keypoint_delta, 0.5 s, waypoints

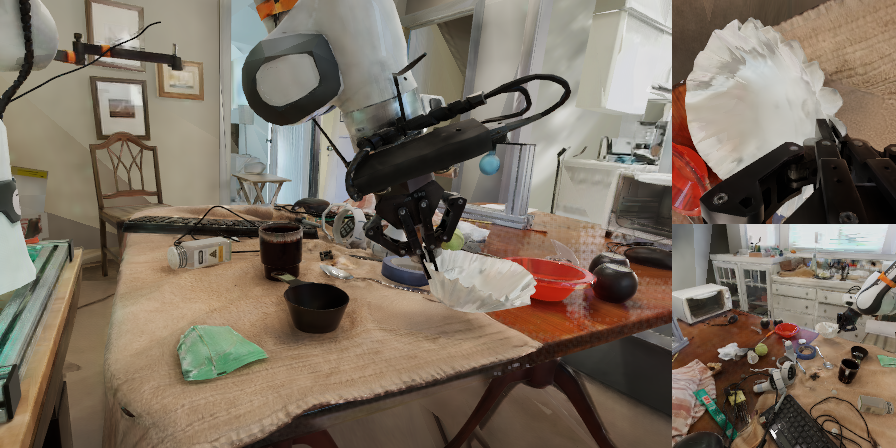R 130 156 476, 40 91 9, -91 40 1, 6. Camera 243, 1 22 98, 100 -6 0

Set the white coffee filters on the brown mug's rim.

R471473533476511472488503485
